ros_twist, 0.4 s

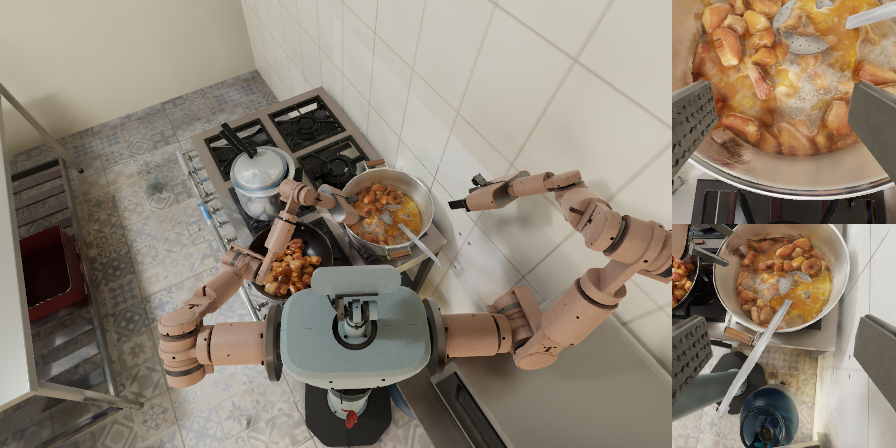R 417 -356 466, 42 38 -83, 55 -83 -10, 82. L 556 -51 206, 33 -50 -80, -87 -48 -6, 76. Camera -199 32 1391, 51 0 -86, -3 -100 -2

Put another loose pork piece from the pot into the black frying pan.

right_twist: {linear: {x: 0.000, y: 0.000, z: 0.000}, angular: {x: 0.00, y: 0.00, z: 0.00}}
right_gripper: {position: 0.082}
left_twist: {linear: {x: -0.007, y: -0.050, z: 0.007}, angular: {x: -0.05, y: -0.01, z: 0.00}}
left_gripper: {position: 0.075}
